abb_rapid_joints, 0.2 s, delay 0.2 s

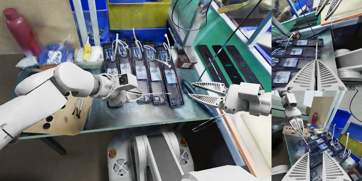R joints -130 -35 36 -156 19 -18 40, 344 -116 194, 61 68 -40, 79 -53 30, 40. L joints 116 87 -36 -134 -37 18 -42, 381 95 149, 24 -67 -70, -95 -3 -30, 4. Camera 35 212 706, 54 -16 -82, -17 -98 7
T_ROB_R: MoveAbsJ [-130.0,-35.3,36.1,-155.6,19.4,-17.5,40.0], vmax, fine, tool0;
T_ROB_R: g_MoveTo 40.0;
T_ROB_L: MoveAbsJ [115.5,86.9,-35.7,-134.4,-37.1,17.9,-42.5], vmax, fine, tool0;
T_ROB_L: g_MoveTo 3.6;

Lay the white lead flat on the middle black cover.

T_ROB_R: MoveAbsJ [-107.0,-60.3,30.1,-154.3,26.7,-35.7,42.8], vmax, fine, tool0;
T_ROB_R: g_MoveTo 40.9;
T_ROB_L: MoveAbsJ [63.3,81.2,11.7,-142.5,-31.8,25.8,-45.4], vmax, fine, tool0;
T_ROB_L: g_MoveTo 0.0;
